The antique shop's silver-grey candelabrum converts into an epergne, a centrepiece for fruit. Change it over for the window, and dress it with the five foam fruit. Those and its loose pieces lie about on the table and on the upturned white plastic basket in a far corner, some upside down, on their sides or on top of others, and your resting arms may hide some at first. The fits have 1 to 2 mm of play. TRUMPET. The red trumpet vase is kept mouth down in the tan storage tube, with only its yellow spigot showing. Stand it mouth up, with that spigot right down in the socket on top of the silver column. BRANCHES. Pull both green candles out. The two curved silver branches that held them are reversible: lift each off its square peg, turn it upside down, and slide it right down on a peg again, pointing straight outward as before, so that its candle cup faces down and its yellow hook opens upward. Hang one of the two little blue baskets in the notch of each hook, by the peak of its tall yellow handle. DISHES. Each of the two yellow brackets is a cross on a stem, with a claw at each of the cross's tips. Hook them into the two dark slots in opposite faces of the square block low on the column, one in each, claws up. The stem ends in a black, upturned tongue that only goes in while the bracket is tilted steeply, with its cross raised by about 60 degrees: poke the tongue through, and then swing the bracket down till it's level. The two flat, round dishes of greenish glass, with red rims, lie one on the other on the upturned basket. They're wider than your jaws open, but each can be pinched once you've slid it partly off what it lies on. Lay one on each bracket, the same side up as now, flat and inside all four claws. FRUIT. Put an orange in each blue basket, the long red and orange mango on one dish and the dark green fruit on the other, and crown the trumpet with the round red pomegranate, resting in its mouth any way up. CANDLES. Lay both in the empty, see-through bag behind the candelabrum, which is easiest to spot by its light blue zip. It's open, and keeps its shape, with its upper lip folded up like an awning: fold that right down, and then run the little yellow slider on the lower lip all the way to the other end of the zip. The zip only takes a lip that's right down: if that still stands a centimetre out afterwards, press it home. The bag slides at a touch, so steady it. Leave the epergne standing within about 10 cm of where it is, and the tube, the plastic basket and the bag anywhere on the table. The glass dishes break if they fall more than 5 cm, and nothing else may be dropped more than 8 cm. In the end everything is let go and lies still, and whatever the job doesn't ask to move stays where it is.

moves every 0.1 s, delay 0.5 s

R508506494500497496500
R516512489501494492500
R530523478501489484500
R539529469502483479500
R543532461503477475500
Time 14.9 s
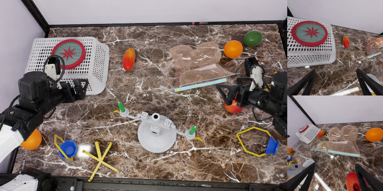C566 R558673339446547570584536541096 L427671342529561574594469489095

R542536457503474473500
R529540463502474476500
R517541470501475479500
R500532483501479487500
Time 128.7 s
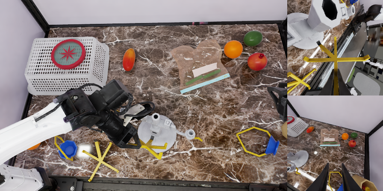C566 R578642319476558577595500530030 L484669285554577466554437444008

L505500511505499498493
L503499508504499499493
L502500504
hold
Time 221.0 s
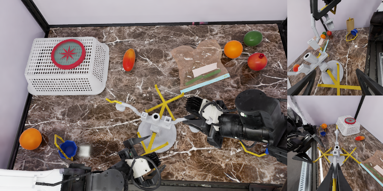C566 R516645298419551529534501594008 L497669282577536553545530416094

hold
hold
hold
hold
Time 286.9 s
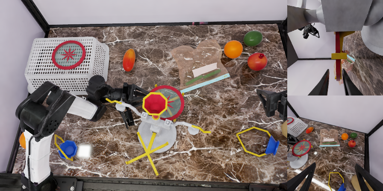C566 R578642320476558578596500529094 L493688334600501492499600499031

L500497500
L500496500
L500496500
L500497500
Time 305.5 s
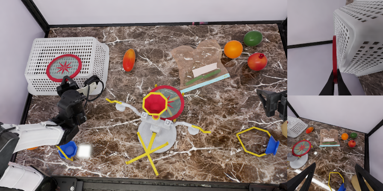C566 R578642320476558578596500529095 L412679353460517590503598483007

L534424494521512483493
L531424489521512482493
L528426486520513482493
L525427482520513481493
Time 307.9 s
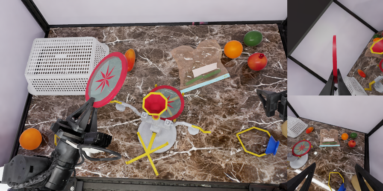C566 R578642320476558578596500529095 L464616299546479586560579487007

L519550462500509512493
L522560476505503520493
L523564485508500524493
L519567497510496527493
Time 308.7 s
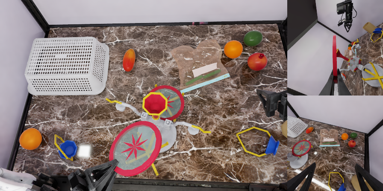C566 R578642320476558578596500529095 L476636269572491569541586469007

L496567515510494525493
L495553510506496515493
L495537506502498506493
L495516503
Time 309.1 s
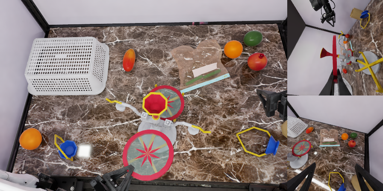C566 R578642320476558578596500529095 L482656269570503572514597482007

L496503502499499494493
L496498502499498494493
L495500503499498495493
L494502503500498497493
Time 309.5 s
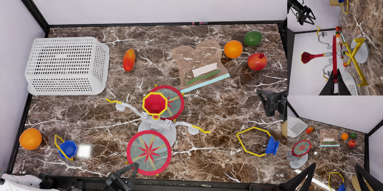C566 R578642320476558578596500529095 L482676273564513576486599494007

L494502503
L494502503
L496500502
L497499502
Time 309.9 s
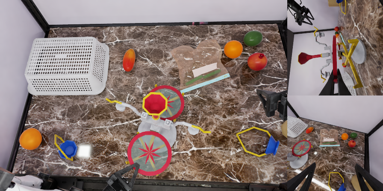C566 R578642320476558578596500529095 L482678273564513576488599494007

L498499502
L498500501
hold
hold
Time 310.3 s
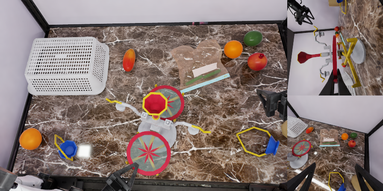C566 R578642320476558578596500529095 L481679273564512576489599494007

hold
hold
hold
hold
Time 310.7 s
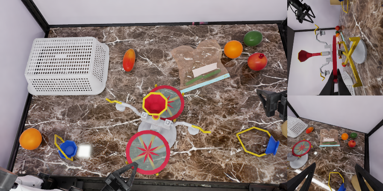C566 R578642320476558578596500529095 L481678274563511576491599493007

hold
L500507500
L499512500499500501493
L499518500
L500519500499499498493
L501514500498499495493
L501509500497499494493
L501499500497499493494
L500499500497500495494
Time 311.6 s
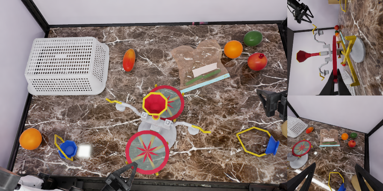C566 R578642320476558578596500529095 L480681274563512577487599495007

L500499500498500495494
L500499500498500496494
L501499499498500496540
L501499499498500497540
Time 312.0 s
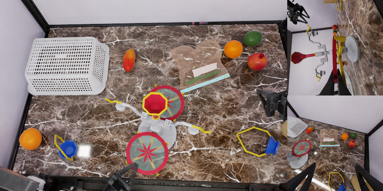C566 R578642320476558578596500529095 L480686274562513577486599495007

L501499500498500497540
L501501500499500499510
L501502500499500500506
L501503499
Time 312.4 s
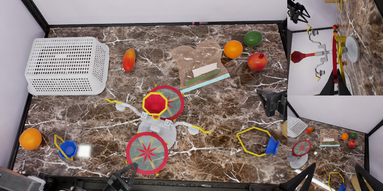C566 R578642320476558578596500529095 L480686274562512577488599495010

L501503499
L501503499
L501503499
L501502500
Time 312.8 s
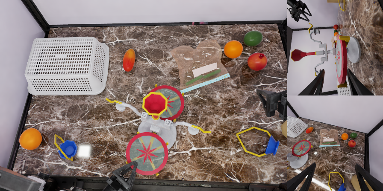C566 R578642320476558578596500529095 L480685274562511578491599493053

hold
hold
L501499499
L502499499
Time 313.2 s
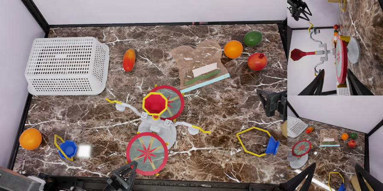C566 R578642320476558578596500529095 L480685274562511578492599492053

L502498499
L502498499
hold
hold
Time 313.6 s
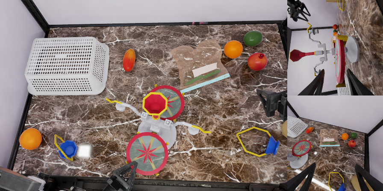C566 R578642320476558578596500529095 L480686274562512578490599493053

hold
hold
L494499492500500500535
L488498484500500500535
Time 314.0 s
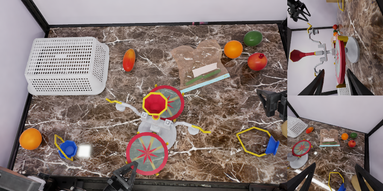C566 R578642320476558578596500529095 L480686274562512578490599492053

L482496477500500500522
L478494476
L486491485496497493500
L497489493493495488500
L512480496486494478500
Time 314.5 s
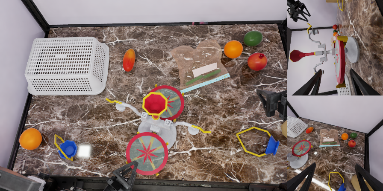C566 R578642320476558578596500529095 L480686273562512577490599493077

L522470494479495469500
L529461496475495462500
L531458499473495459500
L534451512473495458500
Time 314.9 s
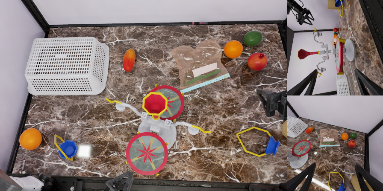C566 R578642320476558578596500529095 L477684265565512575493599490088

L539444519473495456500
L538437529475495456500
L537433534478496456500
L530432539482498458500
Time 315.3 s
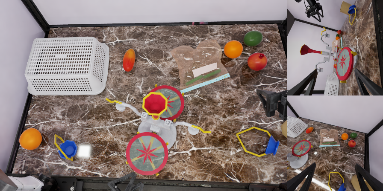C566 R578642320476558578596500529095 L484675262565509576520594471088

L525431541485499459500
L521433545488500463500
L518433548491500465500
L517439554493500472500
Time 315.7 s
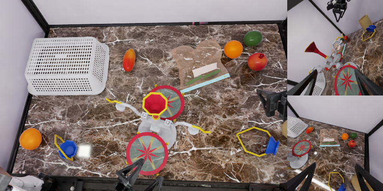C566 R578642320476558578596500529095 L495658269559504581558567454088

L517448559494500479500
L515460564494501486500
L513469567494502491500
L507485571492502496500
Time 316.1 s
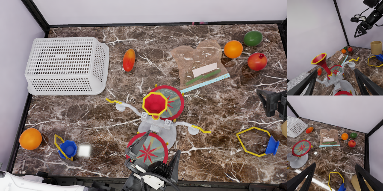C566 R578642320476558578596500529095 L503636284552495585582531452088

L504498574490502500500
L500522572487502505500
L497540570484502509500
L491556564480502511500
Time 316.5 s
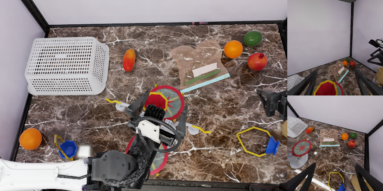C566 R578642320476558578596500529095 L505616306543488590590503457088

L486562560478501511500
L481566554476501509500
L478569550475500508500
L479575544475499508500
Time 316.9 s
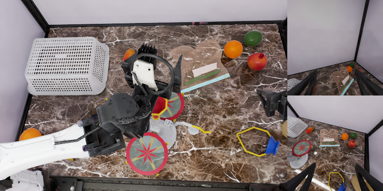C566 R578642320476558578596500529095 L502611331536493593593496464088

L481579539474499508500
L480583532474499508500
L478583528473498507500
L472582523473496506500
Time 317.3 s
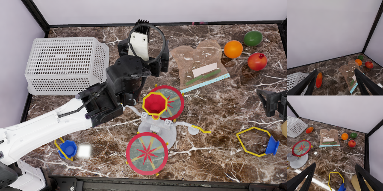C566 R578642320476558578596500529095 L495627352531516594595499469088

L469579520473495505500
L464579514473494504500
L461578510472493503500
L464574509474493502500
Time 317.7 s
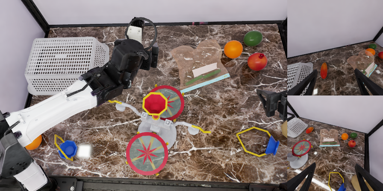C566 R578642320476558578596500529095 L487651366523541588596502474088

L468570510477493501500
L482553510485496500500
L494538509491499499500
L502518506496500498500
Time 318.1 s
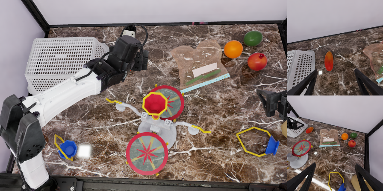C566 R578642320476558578596500529095 L475675374513565575598503481088

L506504504499501497500
L505498503
L504499501
L503499501
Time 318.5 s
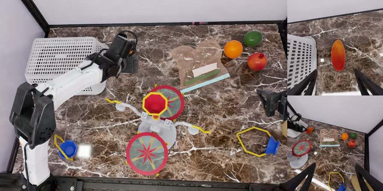C566 R578642320476558578596500529095 L464696378504580560599504489088

L503499501
L502499501
L502499501
hold
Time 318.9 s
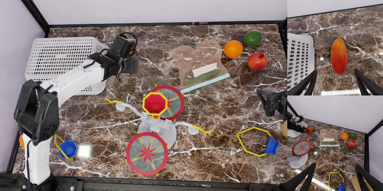C566 R578642320476558578596500529095 L465699379504581559599503489088

hold
hold
hold
hold
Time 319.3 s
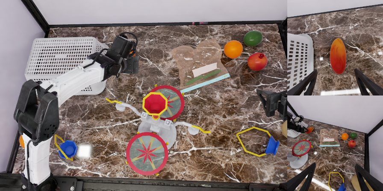C566 R578642320476558578596500529095 L465699379505581558599502488088

L501503505
L502505509501501500500
L505512517
L506518521500503501500
L504523524
L501526523
L499521518
L500515515
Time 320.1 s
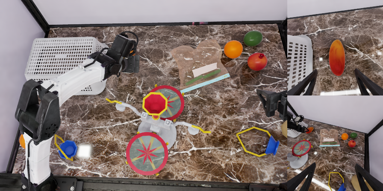C566 R578642320476558578596500529095 L466699380506581559599501488088

L501506510501503501500
L501500507502503500500
L500498505502502501500
L499499503
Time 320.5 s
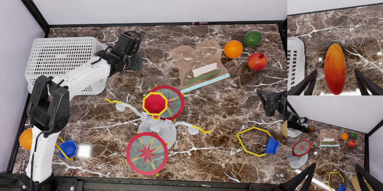C566 R578642320476558578596500529095 L468707386506581558599501488088

L498499502
L498500502
L498500502
L498500502
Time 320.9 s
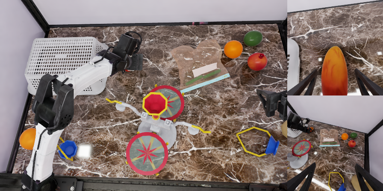C566 R578642320476558578596500529095 L469709388507581558599500488088

L498501501
L498501500
L498501500
L498501500
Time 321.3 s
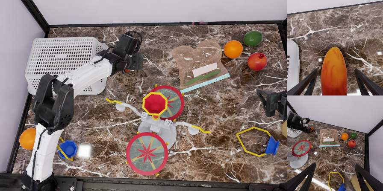C566 R578642320476558578596500529095 L469709389507581558599501487088

L499501499
hold
hold
hold
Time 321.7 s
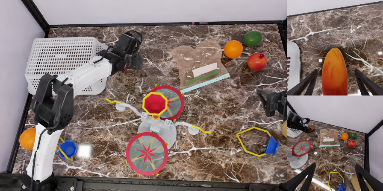C566 R578642320476558578596500529095 L469709389508581559599501486088

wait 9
L499501499499500500460
L499501499499500500460
L499501499500500500460
L500501499499500500481
L500501499499500500487
L500500500500500500489
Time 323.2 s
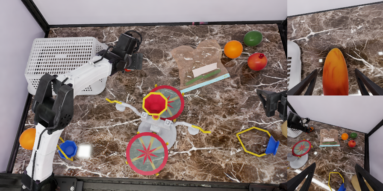C566 R578642320476558578596500529095 L468709389507581559599502486081

L500500500500500500489
L500500500500500500489
hold
hold
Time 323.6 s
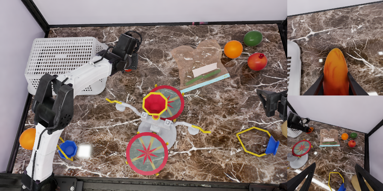C566 R578642320476558578596500529095 L468709389507581559599502486043

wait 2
L500489500
L500478500
L500467500
L501455501
L508453497500507500490
L514455490498514501490
L524452476496527502490
L533446464494538503490
L540437454494546502490
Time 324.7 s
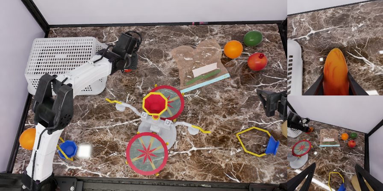C566 R578642320476558578596500529095 L468708389506582557599503486043

L545429447495552501490
L544429439496554499490
L540432433496555498490
L538440429496556497490
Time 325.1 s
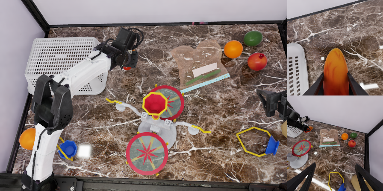C566 R578642320476558578596500529095 L469703386508585551597505475043

L539444428497556495490
L541451426498556492490
L543456424498556490490
L545460424499556487490
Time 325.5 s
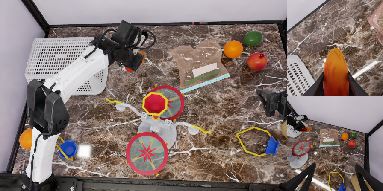C566 R578642320476558578596500529095 L479690374525589538577505437043

L546460425500556485490
L542473428500552484490
L537486431499548484490
L525504449497534488490
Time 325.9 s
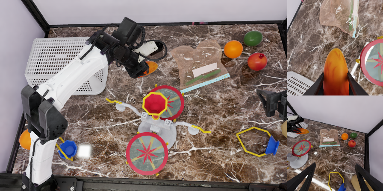C566 R578642320476558578596500529095 L488680357539590517539500408043

L514512465496522491490
L508505480497513492490
L508493489500508492490
L509483492501506491490
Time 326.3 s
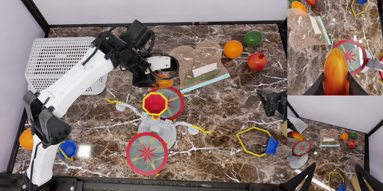C566 R578642320476558578596500529095 L500672339551586495492499400043

L508482492500505492490
L507483491499505492490
L506483490499505493490
L505484491499504493490
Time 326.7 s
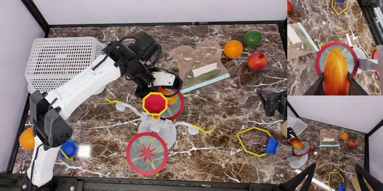C566 R578642320476558578596500529095 L503679330551584481473495404043

L504486493500503495490
L502488495500501496490
L501492497
L500498498
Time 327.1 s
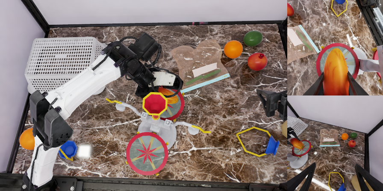C566 R578642320476558578596500529095 L504679330552583481470497405043

L500503499
L500505500
L500504500
L500503501
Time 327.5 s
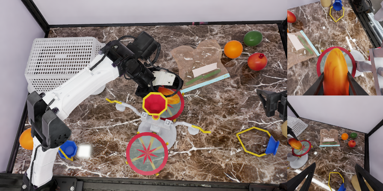C566 R578642320476558578596500529095 L505675328556580479468498405043

L500503501
L500503501
L500502501
L500503501
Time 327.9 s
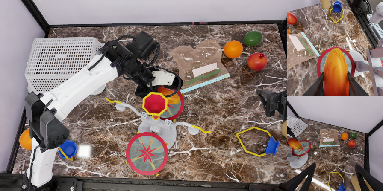C566 R578642320476558578596500529095 L505674328557579479467498405043

L500502501
L500502501
L500502501
L500502501
L500502501
L500502501
L502508501500501501490
L504514500500502501490
L505523500
L505532500500503501490
L503535501500503502490
L502531502
L502521503
L501516502
L501512501
L500512500
L499512500
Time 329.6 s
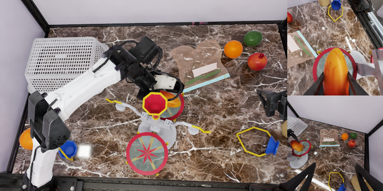C566 R578642320476558578596500529095 L506680327556580478467497406043

L498512500
L498511500
L499509500
L499505501
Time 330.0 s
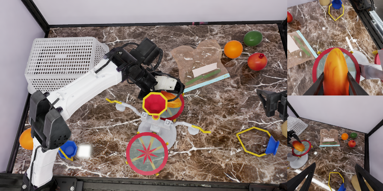C566 R578642320476558578596500529095 L507681328557579478467498406043

hold
hold
L500499500500499500536
L500499500500499500536
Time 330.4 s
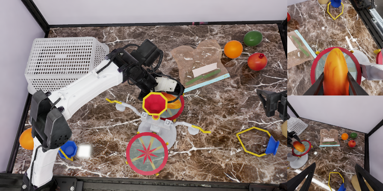C566 R578642320476558578596500529095 L506684327556580477465498406043

L500499500500499500527
hold
L500498500
L500498500
